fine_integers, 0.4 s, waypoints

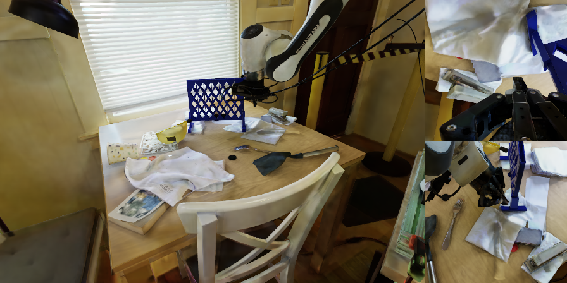R 664 -43 142, 24 -44 -86, 93 37 7, 0. Camera 132 741 470, 64 -60 -48, -71 -70 -6
66388,-4289,14230,15057,21833,-3247,33

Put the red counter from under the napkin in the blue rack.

61215,-15143,5145,19392,24739,-25,19
